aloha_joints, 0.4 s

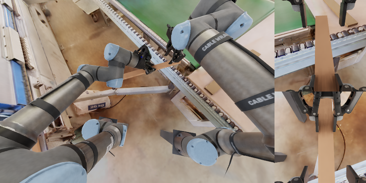R joints -62 -95 -92 -82 110 -88, 487 -96 304, -14 31 -94, 90 43 0, 65. L joints -91 -82 -128 -36 50 54, 448 -11 258, 30 -65 -70, -91 -42 0, 35. Camera 80 -4 773, 33 13 -94, 16 -98 -8
[-1.597, -1.425, -2.237, -0.620, 0.880, 0.945, 0.41, -1.087, -1.656, -1.610, -1.431, 1.918, -1.530, 0.74]

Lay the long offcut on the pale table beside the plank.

[-1.596, -1.425, -2.237, -0.620, 0.880, 0.945, 0.15, -1.055, -1.674, -1.718, -1.294, 1.917, -1.495, 0.75]
